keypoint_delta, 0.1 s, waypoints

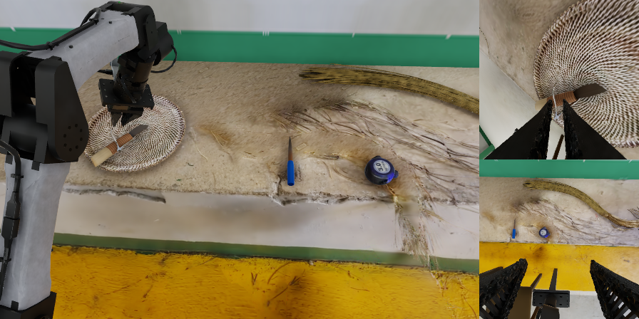R 368 302 295, 2 87 49, 100 1 -7, 94. L -284 550 505, -48 88 -6, 81 47 34, 18. Camera 622, -2 81 58, 100 3 0

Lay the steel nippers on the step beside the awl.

R500500500 L489515502496499485490491483
